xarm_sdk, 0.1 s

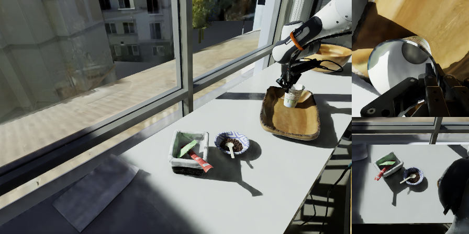R 421 -565 115, -13 -16 -98, 62 76 -20, 7. Camera 320 559 641, 50 -66 -56, -82 -57 -5
arm.set_servo_cartesian([421.3, -565.2, 115.3, -168.2, -0.2, 140.7])
arm.set_gripper_position(68)

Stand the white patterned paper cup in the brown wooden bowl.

arm.set_servo_cartesian([420.5, -563.7, 117.2, -168.2, -0.2, 140.7])
arm.set_gripper_position(213)
